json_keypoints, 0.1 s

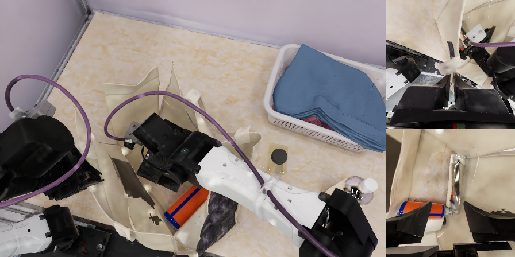R 234 81 105, 35 30 -89, 93 -22 29, 86. L 110 206 263, 52 -17 -84, 51 -73 46, 7. Camera -11 -4 801, 44 9 -89, 24 -97 2
{"right": {"points": [192.2, 44.6, 212.0, 184.3, 92.7, 90.1, 283.3, 69.4, 120.8]}, "left": {"points": [48.3, 226.1, 363.2, 117.2, 196.3, 268.7, 103.7, 215.6, 256.5]}}

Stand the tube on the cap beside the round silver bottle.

{"right": {"points": [199.4, 46.8, 203.2, 204.1, 95.8, 81.4, 299.5, 67.1, 120.6]}, "left": {"points": [48.2, 226.1, 363.3, 115.5, 198.6, 267.3, 105.3, 213.1, 258.1]}}
